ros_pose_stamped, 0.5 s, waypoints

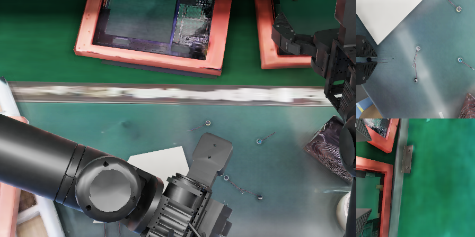R 592 -231 158, 82 12 -56, 14 -99 0, 108. L 230 -65 48, 0 -22 -98, -45 -87 19, 8. Camera 159 -3 869, 31 0 -95, 1 -100 0
right_pose: {position: {x: 0.5919, y: -0.2306, z: 0.1582}, orientation: {x: -0.880, y: -0.064, z: -0.469, w: 0.032}}
right_gripper: {position: 0.1078}
left_pose: {position: {x: 0.2303, y: -0.0652, z: 0.0485}, orientation: {x: 0.968, y: -0.227, z: 0.027, w: 0.106}}
left_gripper: {position: 0.0077}

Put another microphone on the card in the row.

left_pose: {position: {x: 0.2389, y: -0.0048, z: 0.0478}, orientation: {x: 0.734, y: -0.655, z: 0.121, w: 0.135}}
left_gripper: {position: 0.0035}
